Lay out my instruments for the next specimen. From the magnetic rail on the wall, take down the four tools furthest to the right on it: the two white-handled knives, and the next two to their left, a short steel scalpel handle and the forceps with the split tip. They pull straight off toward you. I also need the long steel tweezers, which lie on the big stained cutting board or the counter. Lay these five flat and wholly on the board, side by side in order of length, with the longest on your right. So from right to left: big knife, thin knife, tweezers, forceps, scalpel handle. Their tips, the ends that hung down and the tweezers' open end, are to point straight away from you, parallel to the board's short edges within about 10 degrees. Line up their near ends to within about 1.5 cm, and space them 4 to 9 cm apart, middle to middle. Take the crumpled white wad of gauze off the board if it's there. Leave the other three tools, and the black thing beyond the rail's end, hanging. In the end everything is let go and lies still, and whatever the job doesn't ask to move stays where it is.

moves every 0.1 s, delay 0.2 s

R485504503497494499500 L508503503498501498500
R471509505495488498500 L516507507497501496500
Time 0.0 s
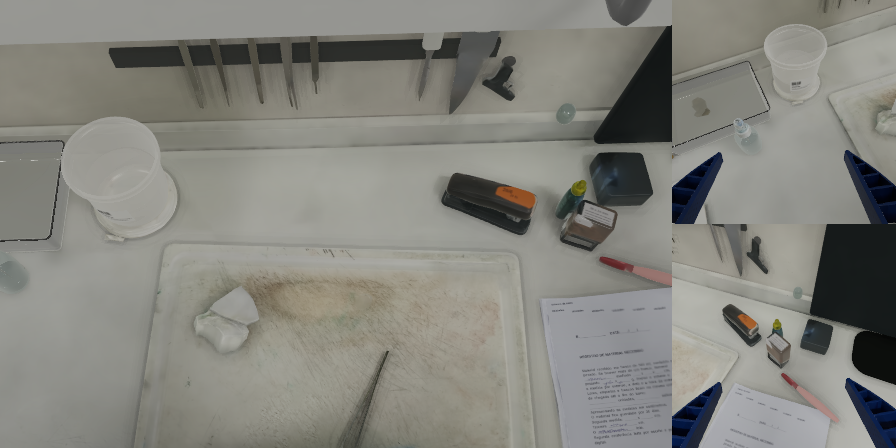C565 R606662311467557575591499541102e622610194 L400667300528559575594500465102e413649197

R454513507493481496500 L525510511495502495500e489493502
R443516507491477495500 L530513512493502494500e485489503
R437516505492474494500 L535517511492503495500
R436516502494474493500 L539518512492503495500
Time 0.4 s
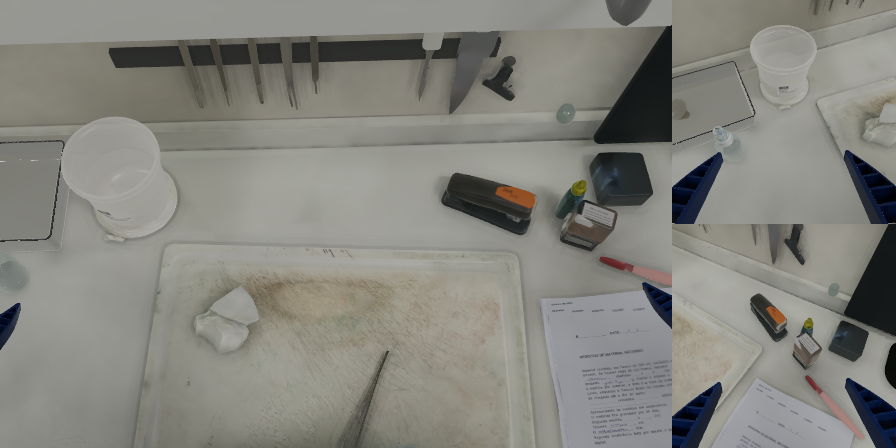C565 R592666312455564562581499559102e626608203 L407670304533561572593492465102e411648199

R436517499496473493486 L541517512492504496500e491496516
R435517496498472493486 L541518510492504498500e488493516
R437518493499470492474 L540520507492503501500
R436518491500469492480 L542519506493503501500
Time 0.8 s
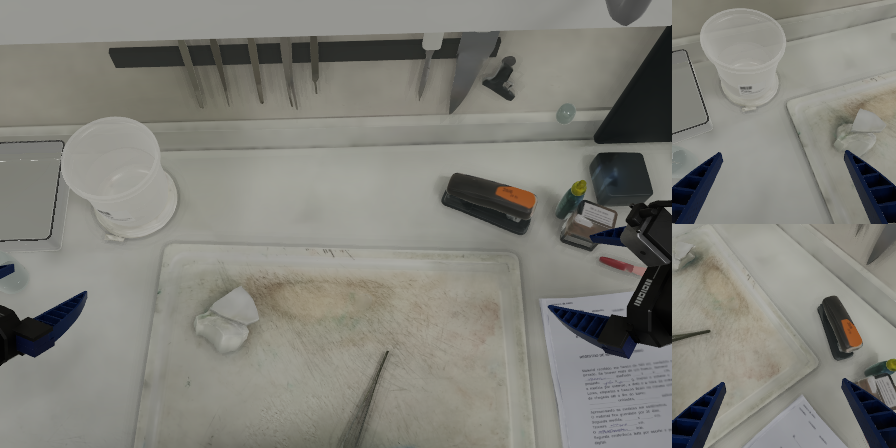C565 R565674311443574537553498585093e628607225 L423677310540567563591481463102e408647204

R437520488501466490470 L543518505494504503500
R438521484502463488479 L542519503495504504500e500501520
R443521481504460487479 L543519500496505506500e500500518
R448522478505459487488 L541521498496505509500
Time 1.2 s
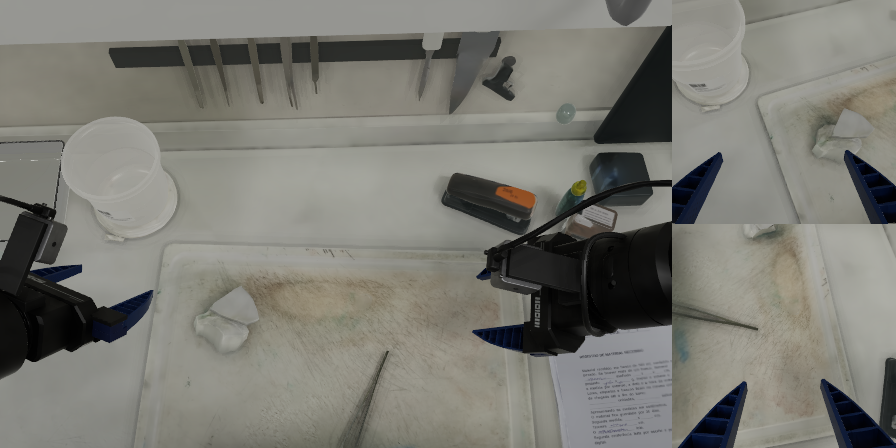C565 R544682305443581513514494599061e621616243 L437685312540573555590479463102e408648211

R456521476505459487494 L541519497497505509500
R462520475505459487500e456497547 L541517495498505509500
R469519476505460487500e456490544 L536515494498504509500e507502520
R476518478505460486500 L532513494499504509500e504499521
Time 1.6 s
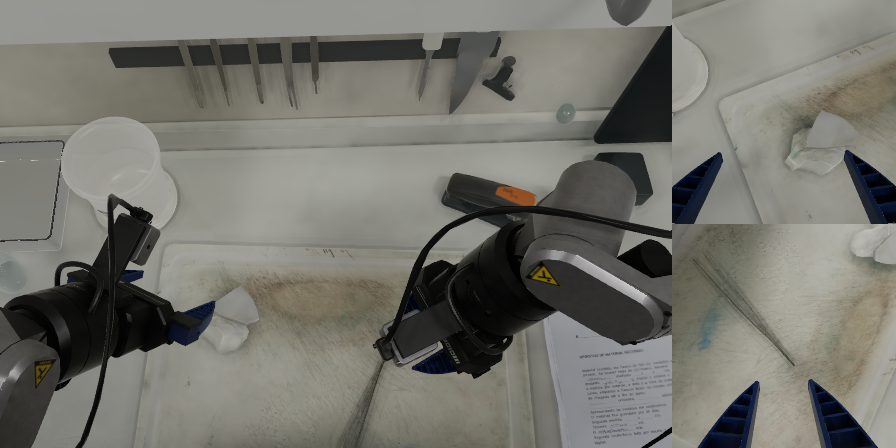C565 R522693293463592487447490585040e601624265 L455695313533582548590488458102e411651220

R481514482504468489500 L522510495500504509500
R485510486503475491500 L520507496499503506500
R494505493502487495500e481489514 L512503498500502503500
R497501498501497499500e495488508 L505501499e497497505
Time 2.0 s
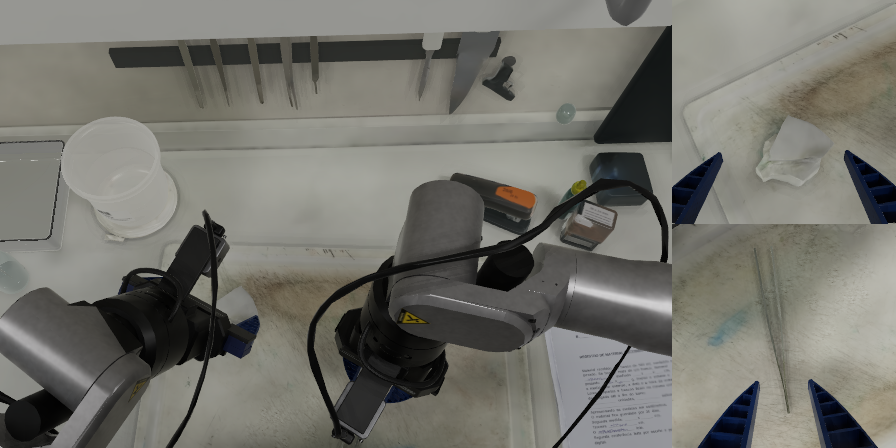C565 R513700284487597481411498546040e584622277 L466700311524586545589499454102e414652226

R504500502 Le495496503
hold
hold
hold
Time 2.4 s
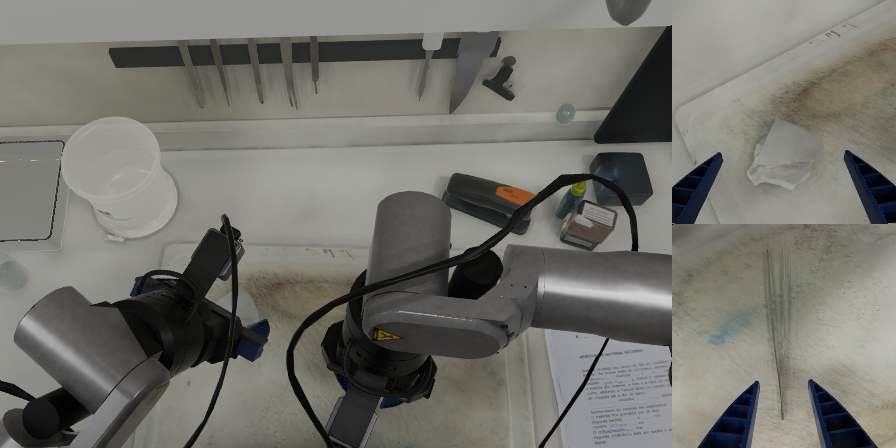C565 R512700283491598481408499540040e579620280 L468701311523587544589500453102e414652228

hold
R499514496 L500511501
R499528493 L500523502
R499537489499499499500 L499532499
R498538488e490506500 L500532498
R498527491e492499503 L500524497e500501498
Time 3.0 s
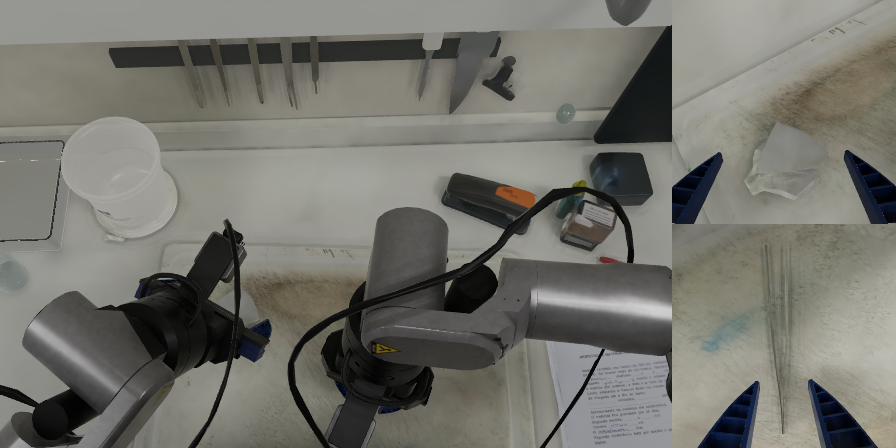C565 R511707282491598482408499540040e579622279 L468706312523586545588501453102e415652227

R501515497 L500514498e498499501
R499506499500500500460 L499506500499500500460
R499502499500500500460 L499502500499500500460
R500501500500500500475e498493504 L499501500500500500460
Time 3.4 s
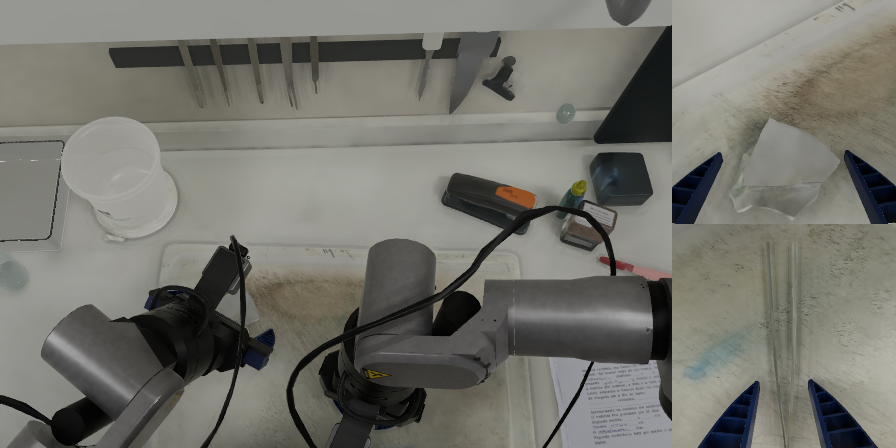C565 R511716279492598481408500539040e576624279 L468714311523586544588500453102e416653226

R500501500500500500494e498491505 L498501500500500500460
R502497501500500499494 L498501499500500501460
R503493501500500499494 L498501499500500501460
R500483501 L500497499500500500460
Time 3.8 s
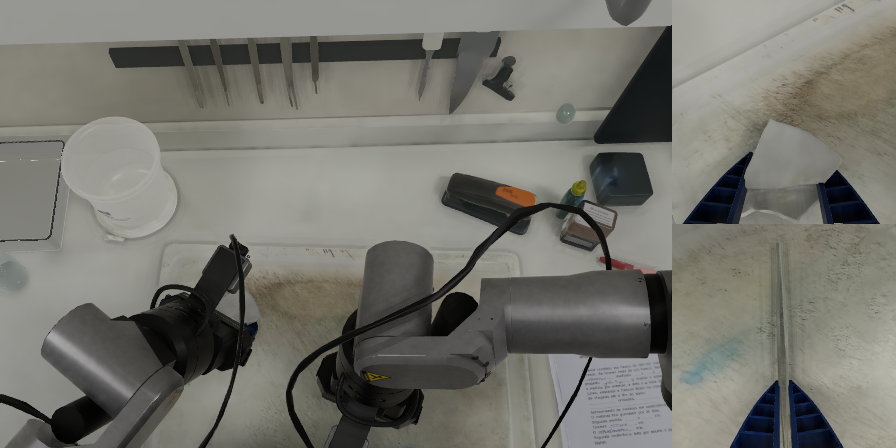C565 R510717278492598481408500539007e576622280 L468714312524586544588500453047e416653227

R498475501 L500493499500500500460
R498473502 L499483500500499500460
R498474502e502475509 L499475501500499500460
R498485501e500478509 L501473503
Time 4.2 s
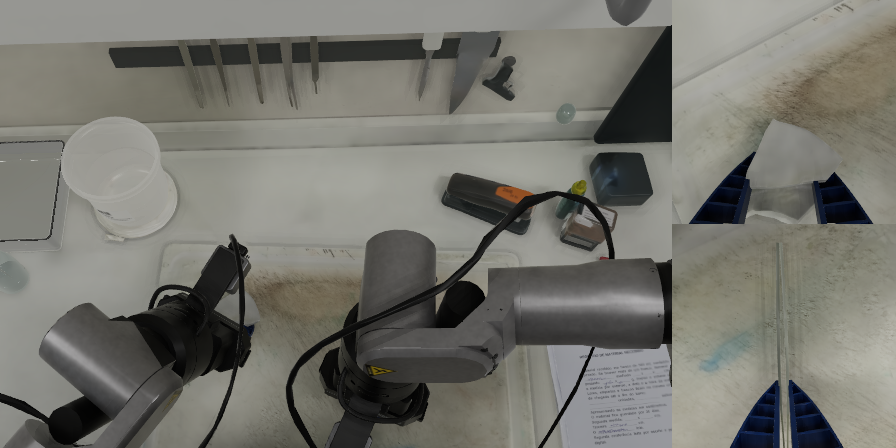C565 R511710278492598480408501540007e577619281 L468712311523587544588500453042e415652227

R500495502 L500474502e489489512
L500484502e490491509
L500495502
hold
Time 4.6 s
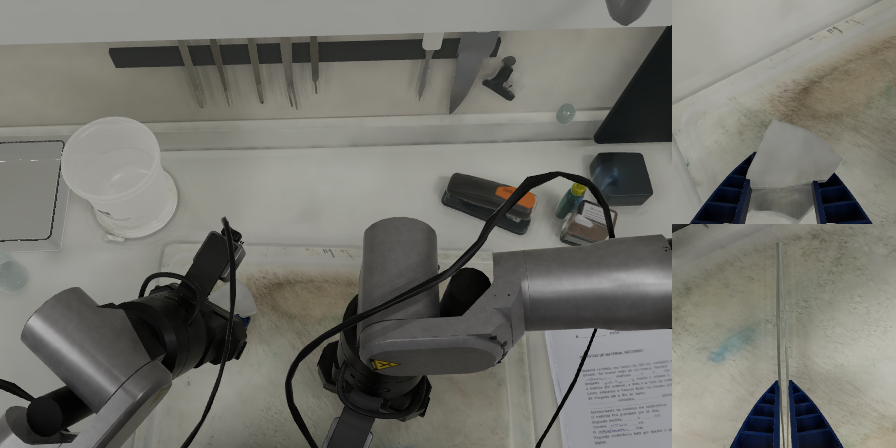C565 R511705279492598481408500539007e577613283 L468703311523587544589499454041e412650230

hold
hold
hold
hold
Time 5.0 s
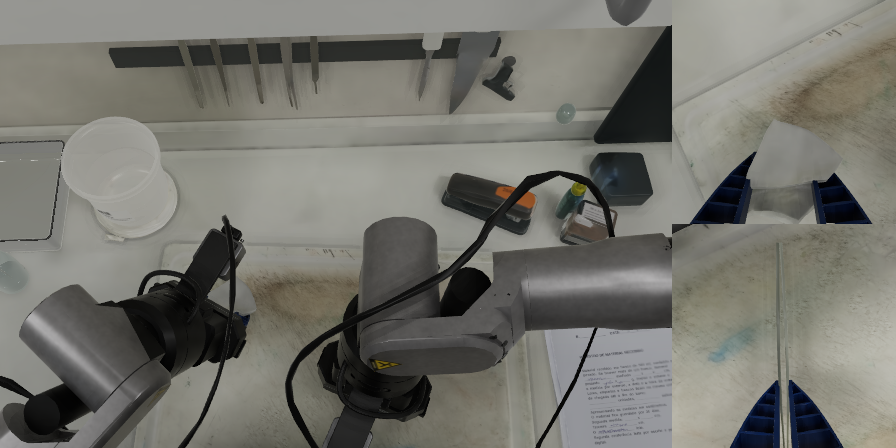C565 R511705279492598481408500539007e577613284 L468702311523587544589500454041e411649230

R499499500501490501494 L487497496499505500490
R499498500502480502494 L474495491498510500490
R498496500502470502494 L455493487497513501490
R497495499502463502494 L448491483497516500490
R497495501503460503494 L440493482498516501490e459453479
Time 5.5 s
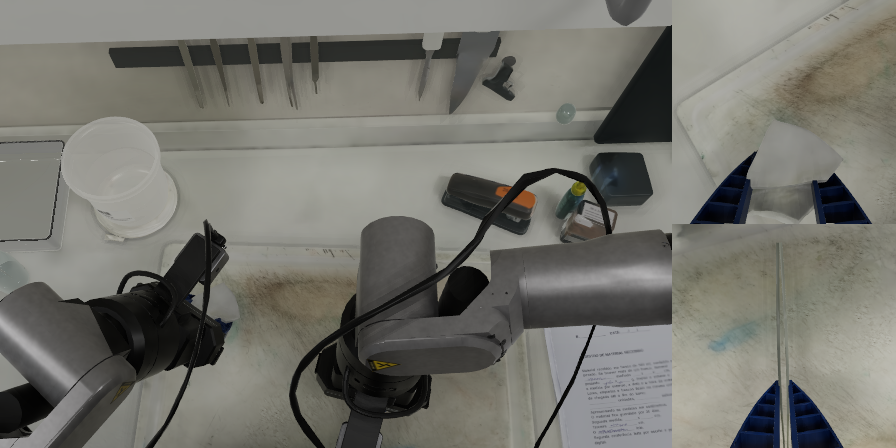C565 R511704279493598481403498525006e576612284 L463701309527587541585499447041e406645229

R497496501503459503494 L438497479498516501490
R497496501502459502494e485485507 L438502477499515501490
R497495500502459502494e484484507 L440506478500514501490
R498496504504459502494 L445513477501512500490
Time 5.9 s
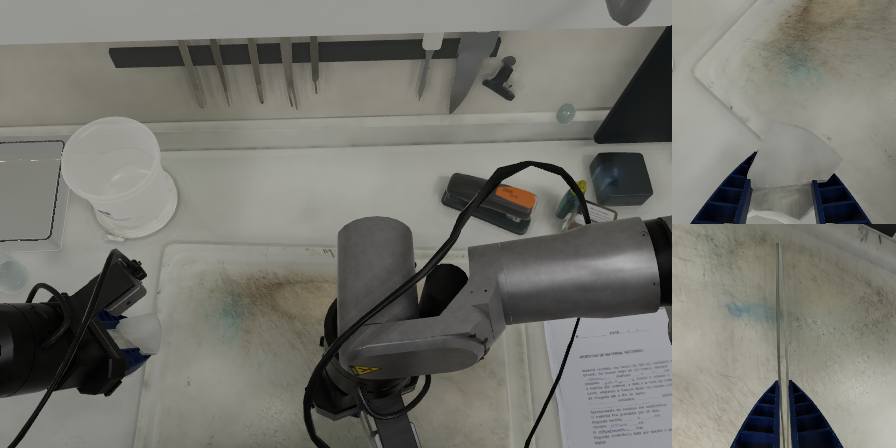C565 R510702278501598483409493458006e571608286 L439698298538588528565496424041e390626219

R497496501503458502494 L449518479503511499490
R496497501503458501494 L463526484503507499490e505512486
R496497502503458501494 L476530489502503499490e509520492
R496498501503458501494 L492526494
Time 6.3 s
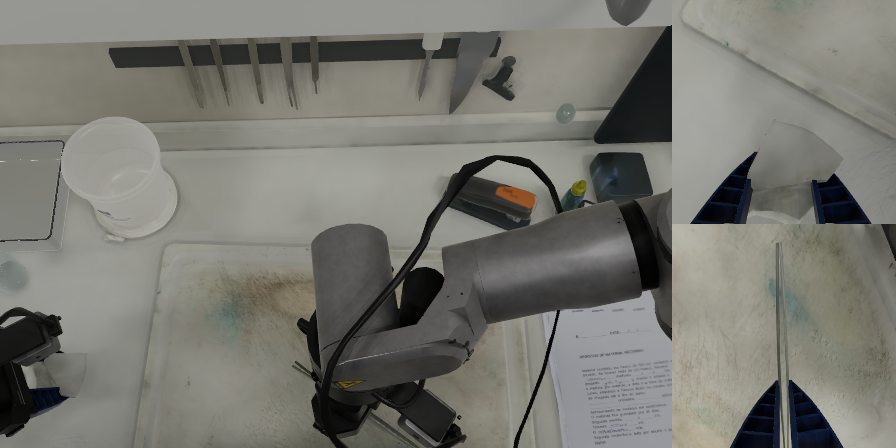C565 R509700279506599489452493412006e566603288 L418704289543588523548500412040e387621212

R496499502503458500494 L498521499
R495500501503458500494e485488502 L501512502
R495500502504459500494e486488502 L501506501
R496501502504458499494 L500502501501501500540
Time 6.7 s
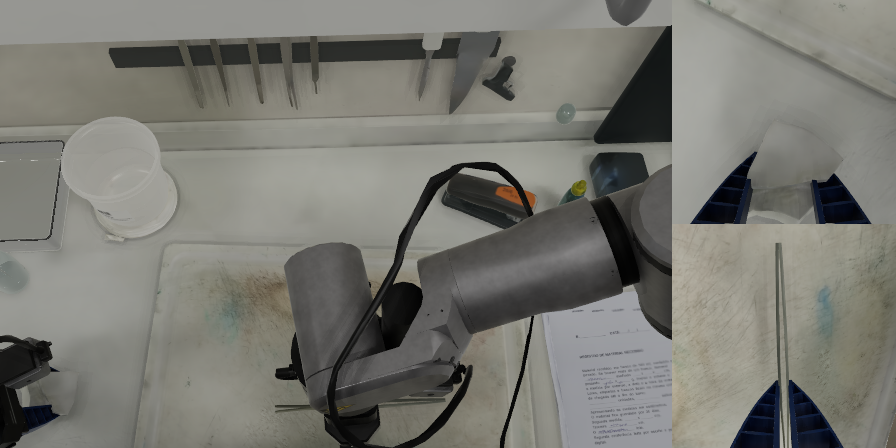C565 R507700279509600498515496401006e561600288 L414714286544587523546500411040e390627211

R495503501504458498494 L500500501500501500540
R495505501504458498494 L500500501500500499540
R495506501504458498494 L500500501500500499529
R495510501505459498494 L500500500500500500514
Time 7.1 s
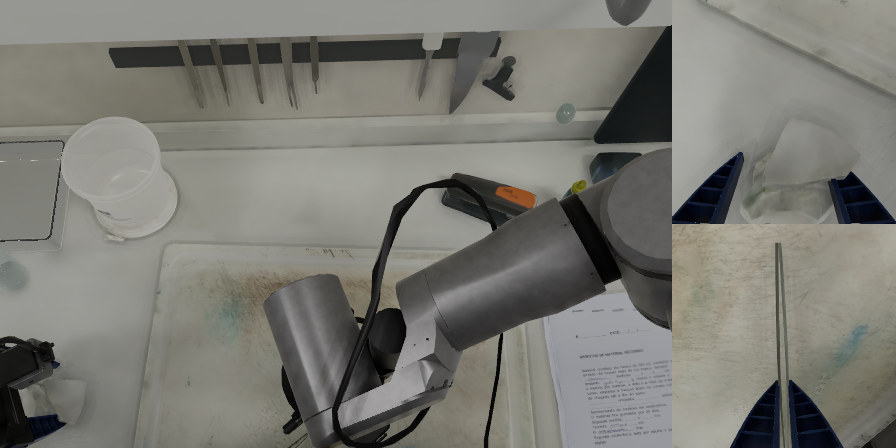C565 R505700280508599509571501429006e556597289 L414715286544587523546500411074e390628211

R495514501505460497494e494510499 L501499500500500500506
R496521499503468497494e496517498
R497527497501476498494
R499526499500488499494
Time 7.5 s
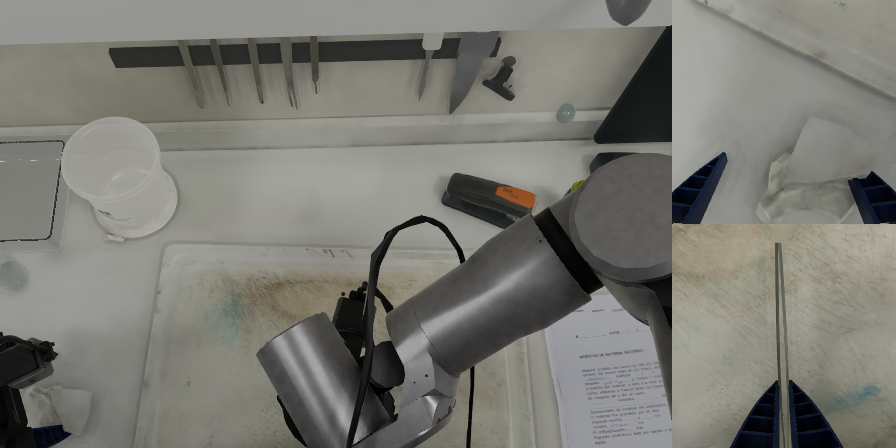C565 R503704282503598520597502477006e553597288 L415715286545587522546500411095e391628211

R501523499
R500515500
R500508499
R499503500500500500534
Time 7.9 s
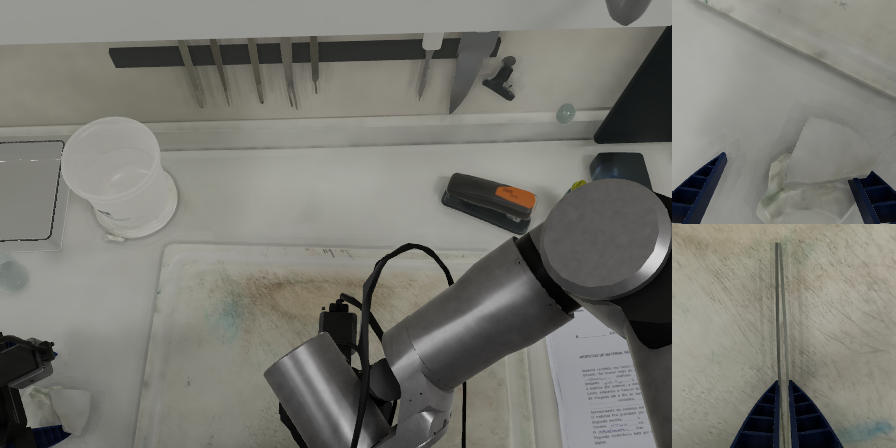C565 R502714281500598521600500497007e551603287 L414715286545587522546500411095e390628211

R499502499500500500534
R499501500500500500524
R499501500500499500506
hold
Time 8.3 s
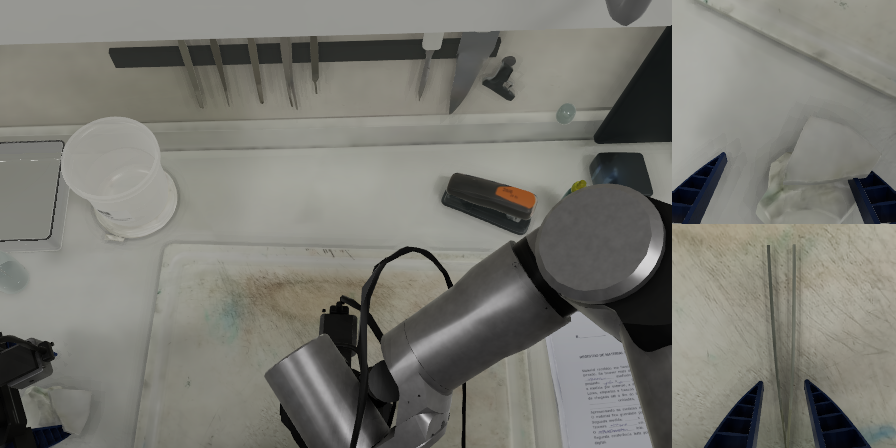C565 R503715281501598521600500497036e551605287 L414715286545587522546500411095e390628211

hold
hold
R500486500501501501500 L499484500
R500471501501502501500 L498469500
R501462511503512505500 L502453504501502501500
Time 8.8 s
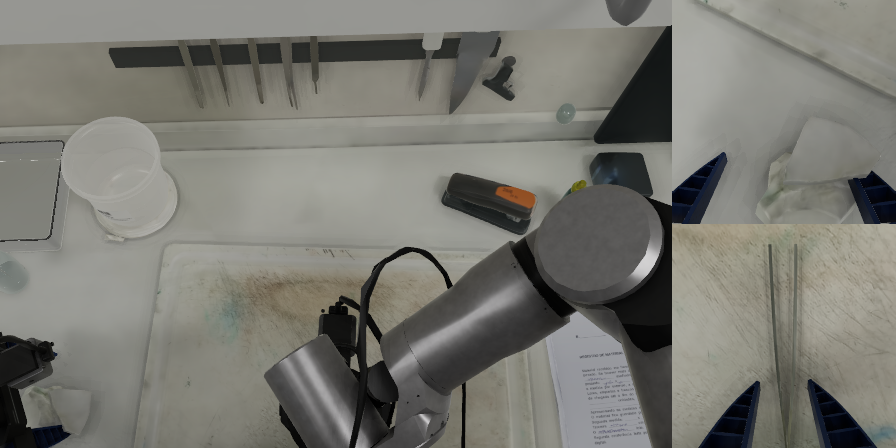C565 R502716281500598520600500498039e551605287 L414715286545587522546500411095e390628211

R503460520506522508500 L507443505500503502500
R507462529507530511500 L517442517503507504500
R507464535507535514500e537491499 L526447526506511506500
R510468538507536516500e538495496 L535456536509514507500
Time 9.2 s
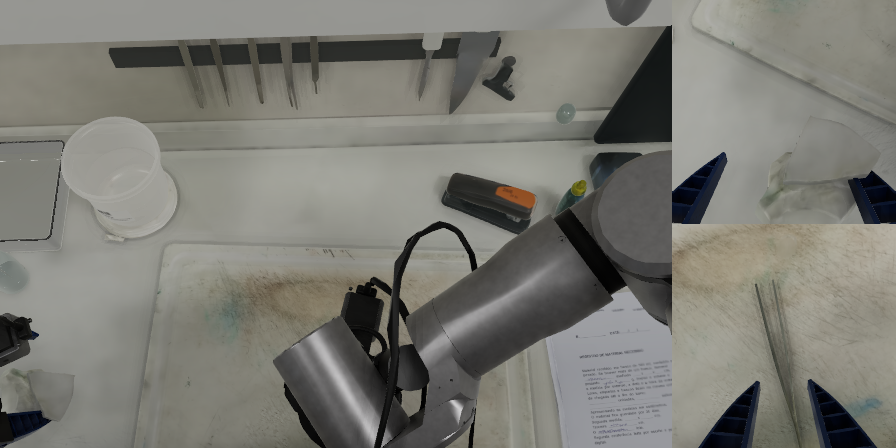C565 R504701286498597526596509473039e559597289 L416694289544587522543501410095e386616211

R510471537507536517500 L540465542511515508500e504501540
R513473538506536517500 L546474545514516509479e510509544
R513473539507536518500 L549478547515518509479
R515473541507536519500 L551484546515519511472
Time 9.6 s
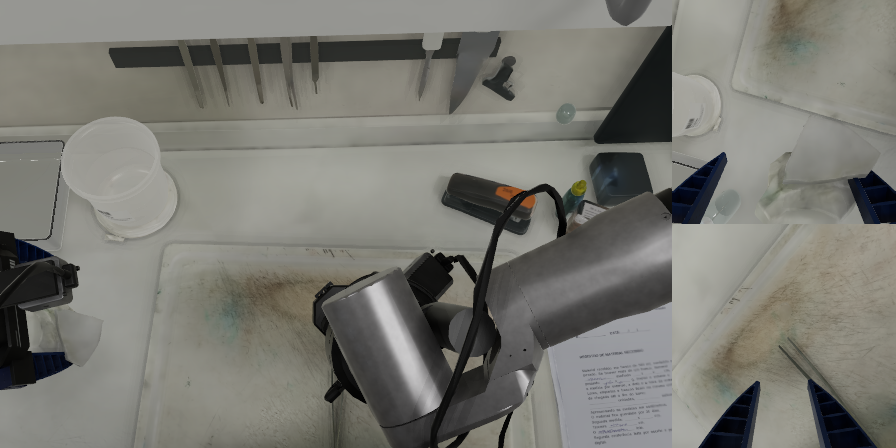C565 R507688302492592537563534430039e573594288 L429677305537589525524517404091e385612225

R514474541507535520500 L551487548516519513482
R516473542508534521500e521497492 L553490547517521516474
R517473543508533521500e519497492 L553491547518522519482
R519472544509532522500 L555493545519523522476e541497550
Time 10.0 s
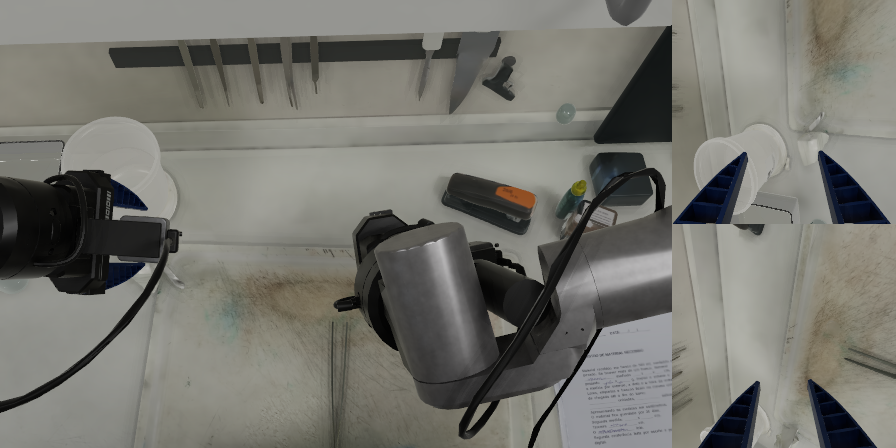C565 R511678318490587549513550414039e583594285 L446672322530589535497537407059e392617243

R519472544510532524500 L554494545520524525484e545492547
R520474543510531525500 L551494541521525528492
R520473544510530526500 L549495538521524530500
R522473544511529527500 L546496533521523531500
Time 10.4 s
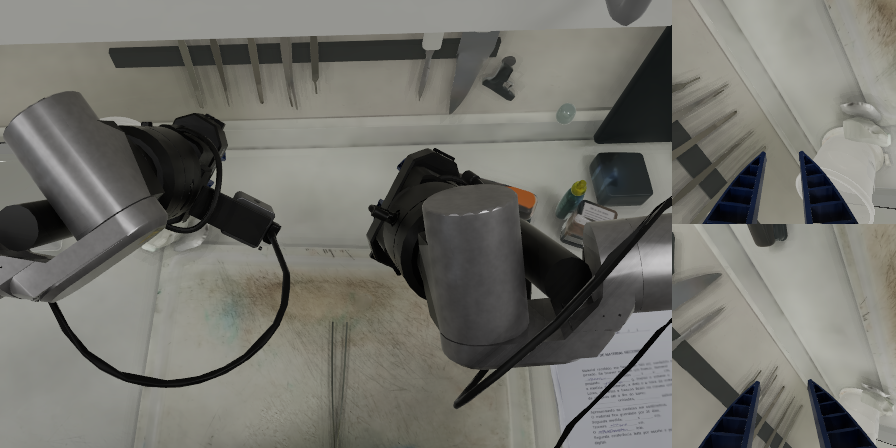C565 R518665338489574566448552432039e590596282 L468669346511583554447551432028e410618266

R522473544512528528500 L543495530522522532500
R522476541512525527500 L539495526521521531500
R519476539513522527500 L536495524520521530500e538492512
R516481531511517522500e499510499 L528496519517517525500e529489509
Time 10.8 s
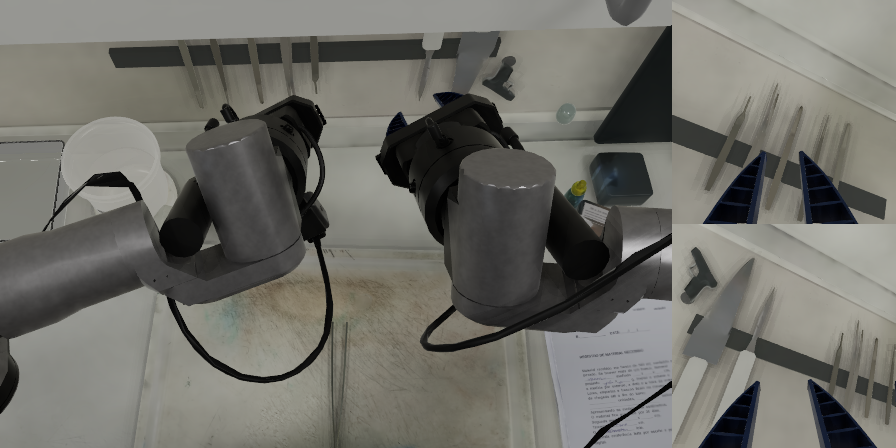C565 R526654358492558581409528470039e594602279 L485667361497565576409530470027e429617277

R514486524509513517500e497505500 L522496514515513520500
R507492513505507508500 L512497507508507511500
R501499503 L504500501501502503500
hold
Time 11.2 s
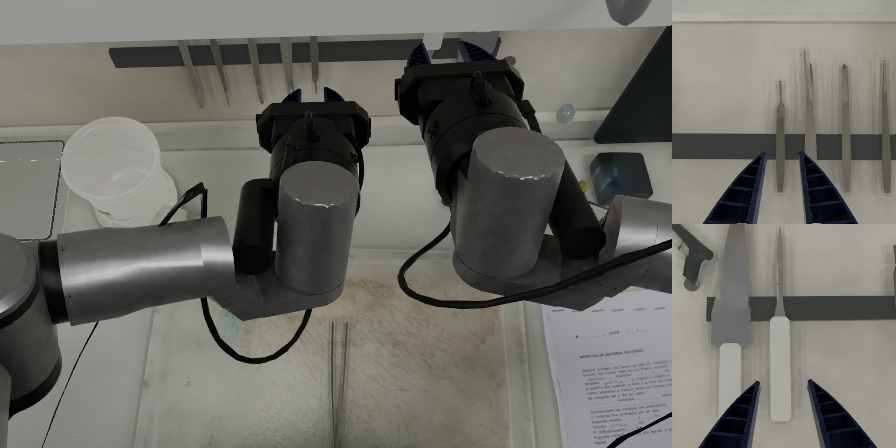C565 R531646370496544590400501495039e594606279 L495665369496546589400501495027e440615280

hold
R501498501
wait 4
R501511511 L500508512
R501522522 L500515523
R501529525 L499519527
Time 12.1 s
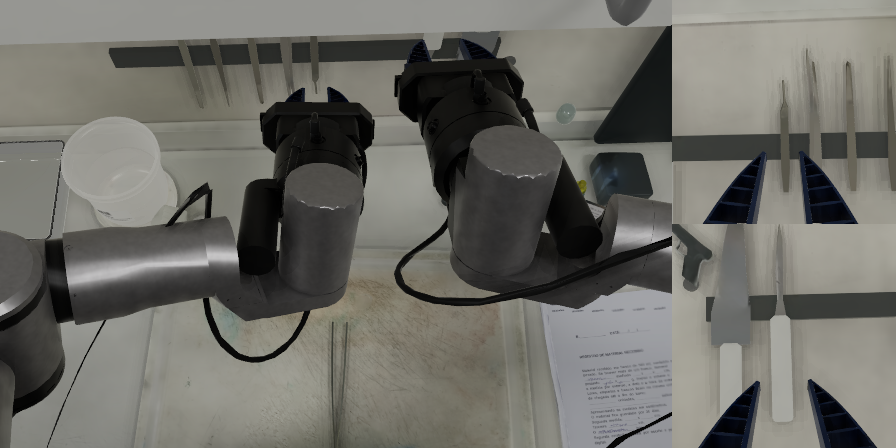C565 R531646371496544590400500496039e593607279 L495666370496545589400500496027e442615281

R502530525 L499520528e524499501
R501522518 L499515519e520494502
R501515510e492497505 L500505512
R499506504500500500460e496492505 L502503504501501501472
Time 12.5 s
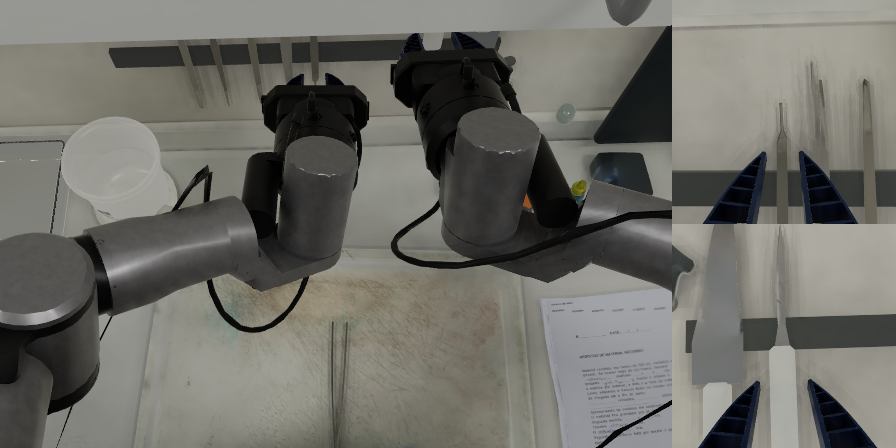C565 R531656381496544590400500496039e588611280 L494673381496546589400500495027e449616281

R499500501500499499460 L501501500500500500472
R499500500500499500475 L501501499500500500486e504491502
R500500500500499500478 L501502499500500500491e505489503
R500500497500500500478 L502500496500501501491
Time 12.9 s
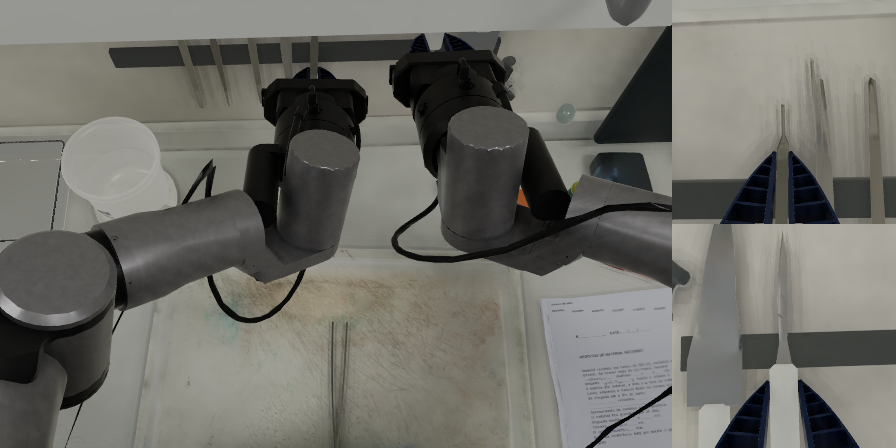C565 R531659383497544590400500496022e586610281 L494674383496545589400500495009e452615281

R499500494501500500478e502490502 L503500493500501500491
R498500487e505489501 L500502487
R498500482 L498502482
R499499478 L498502478e493488503
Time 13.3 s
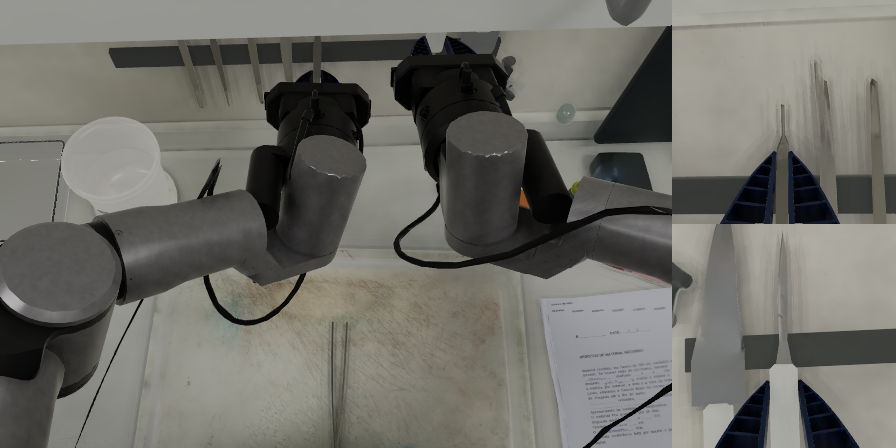C565 R532659382497544590400499497022e586609282 L495673382497545589400500497009e452613282

R499501476 L498502477e494486503
R499502479 L498500481
R499501482e505492499 L497501484
R500500490e503491501 L496501491
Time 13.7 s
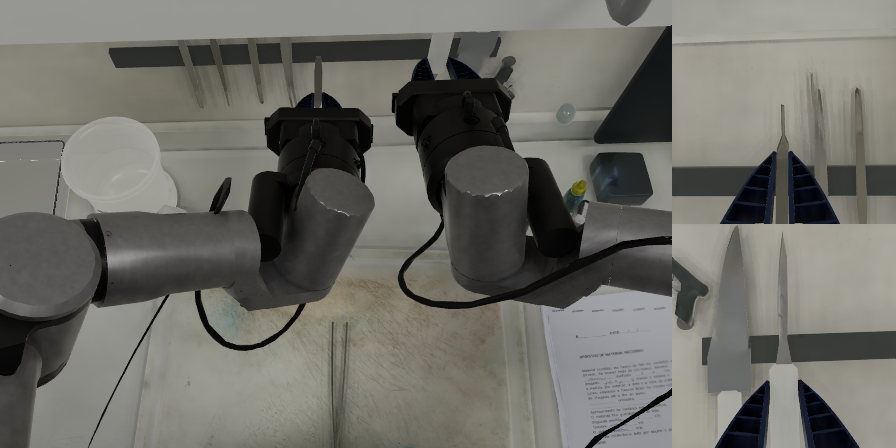C565 R532658373497544590400500496022e590607280 L496674372497545589400500497009e448610283

R500498497 L496502498
R500499500 L496502500
L497502500
L497502500
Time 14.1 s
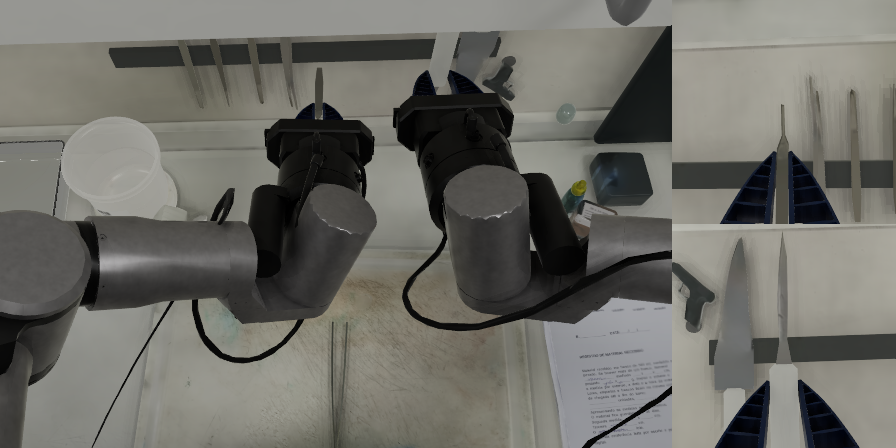C565 R532659369496544590400500496022e591605280 L496673369497545589400500497009e447609283

L497502500
L498501500
hold
hold
hold
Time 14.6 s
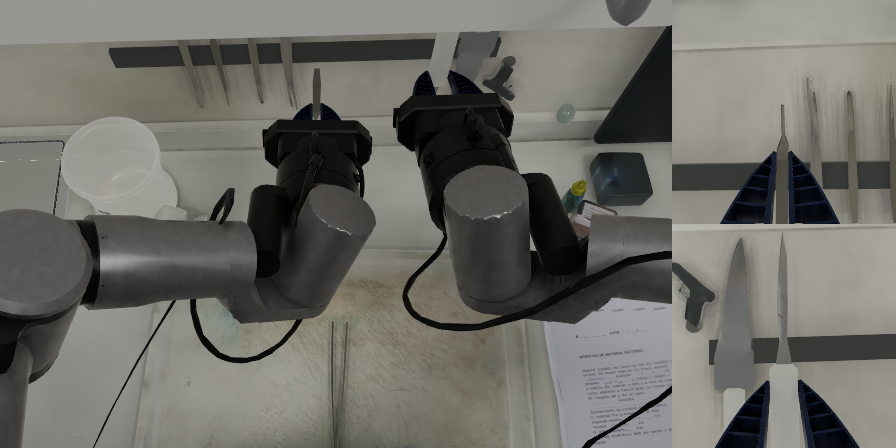C565 R532659369496544590400500496022e591605280 L495674369497545589400500496009e447609283

hold
R500501486496500499490 L498501485497499502491
R501502473493500497490 L496501471494498503491
R501506464486496491490 L492501462484500509491
R502513459478493485490 L485501459475501515491
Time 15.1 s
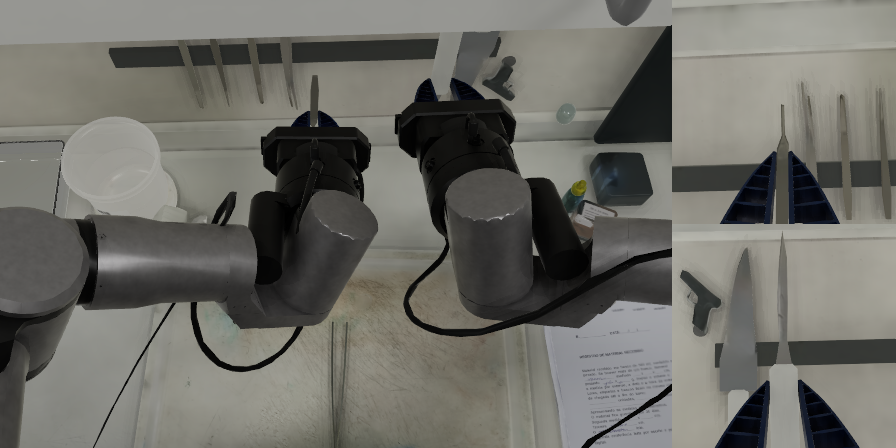C565 R533659366497547588400501496022e592603280 L495674365494548588400498495009e446607283

R501513460476486481490 L482497460471508516491
R499515460476480480490 L480498458468515516491
R501516462478477480490 L477498461471521514491
R499517463480474481490 L480499462473526510491
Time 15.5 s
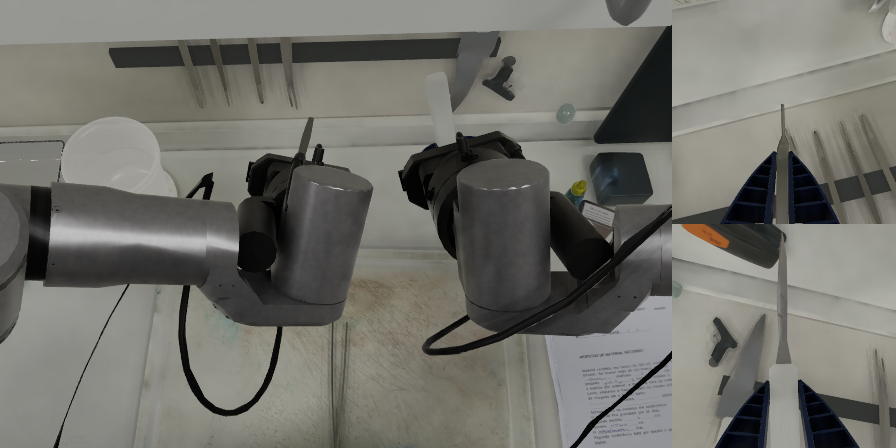C565 R534666350501570571404520481022e594595281 L490677348488573567402479505009e442597284

R498517465483471483490 L477502464477530508491
R498517466484469484490 L479503466481534506491
R497518467487467485490 L479507465485537505491
R495517469489466486490 L481509466489539504491
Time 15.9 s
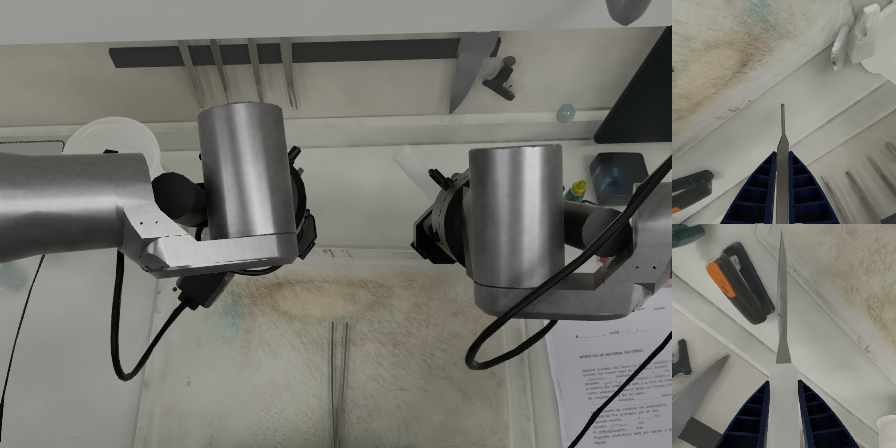C565 R535675331502589545434535433022e593587281 L480677329494594533423475558009e429586280

R494518468490465487490 L482512467493539504491
R492517470493463488490 L484513468495540504491e473509488
R491517469494463488490 L485514468498541505491e476511488
R490517469495463488490 L487515470501540505491
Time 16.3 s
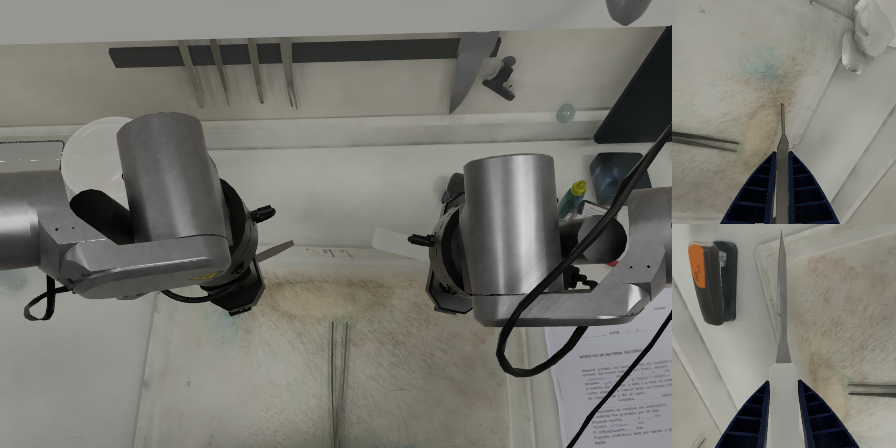C565 R533682318502595532486532406022e591585282 L473681315503598519473483595009e418586275

R488517470497462488490 L490516470504540506491
R488518471498461488490e488514507 L490518471505540507491
R487519470499462488490e487519507 L493519471506541509491
R485520469500463489490 L493520472508540510491e493518496
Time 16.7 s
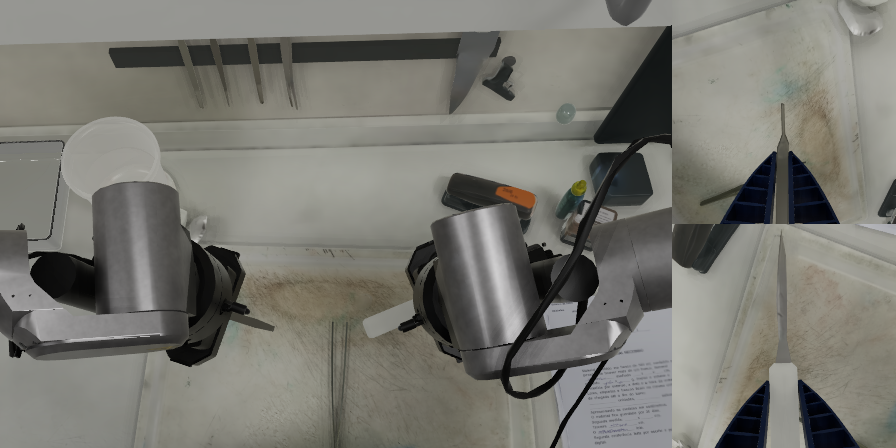C565 R530689306503596529544525414022e586586284 L469687303505598520535480592009e410589271

R485522468501462488490 L496523471509540512491e497526499
R486523469502462487490 L498525470509538512491
R485525470504464487490e469530506 L500528469510537514491
R485527470506465487490e467537503 L499530471511535516491
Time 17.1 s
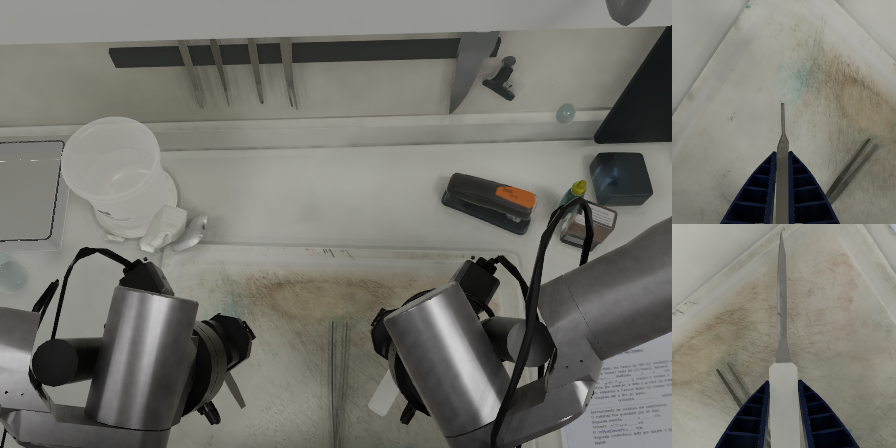C565 R526696296502595533583517447022e579592286 L467694294503596529579480558009e408594270

R489532469504475490490 L501531473508528514491e518542503
R494532475503483493490 L499532477507521511491e516543498
R499527485502492496490 L499529483504510506491
R501522490 L499524487
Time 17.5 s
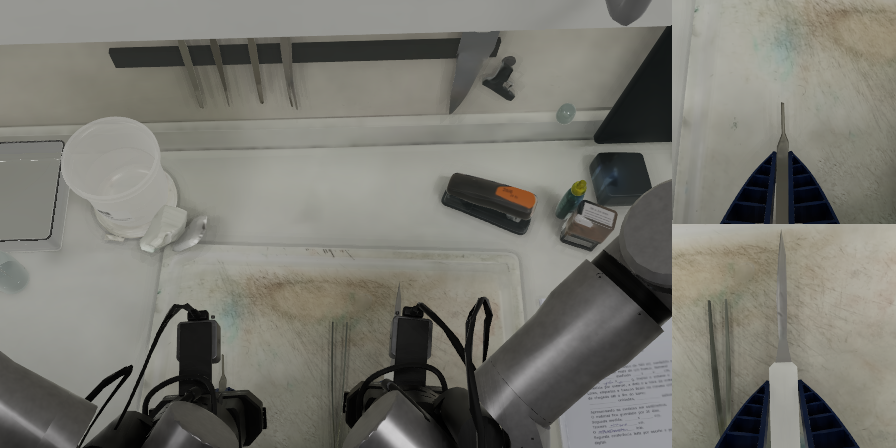C565 R520708285500591543600503495022e565605287 L468707283500590544600497507009e416609273

R501514496e507522492 L499514495
R500508497e510519493 L499508497
R500503498500502500522 L500503500500499499518
R499500500500501500522 L501501499500499499518
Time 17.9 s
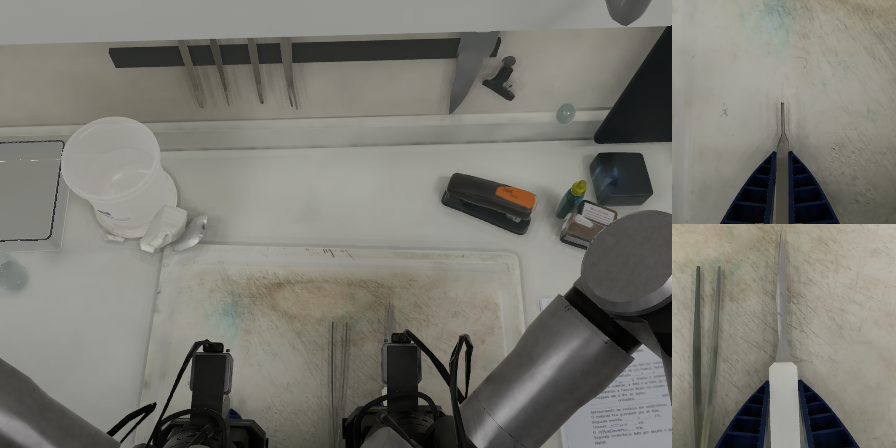C565 R520715282500590544600500500022e563613285 L467715279499589546600500501009e419618272

R498500500500500501517 L500500499500500500513
hold
hold
hold
